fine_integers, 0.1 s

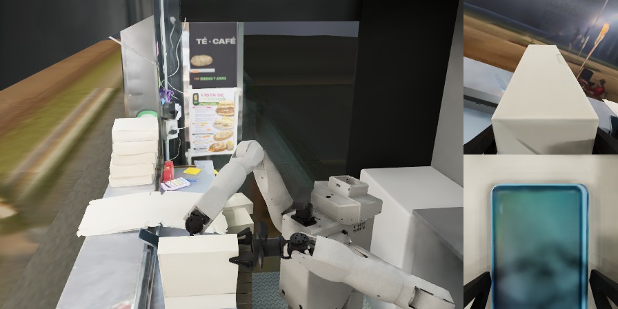R 617 20 23, 18 36 -91, 89 -46 0, 89. L 592 221 258, 89 -45 0, -43 -84 34, 71. Base. Head -52 9. Camera 1194 1172 980, -50 -79 -34, -84 53 0
61664,2023,2264,-24540,-14993,-5179,8895,59187,22085,25838,18933,-1180,17384,7127,0,0,0,-9102,1586

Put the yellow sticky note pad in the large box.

61434,2088,2406,-24418,-15061,-5027,9000,59166,22052,25820,18932,-1171,17388,7186,-2,-3,2,-9104,1595
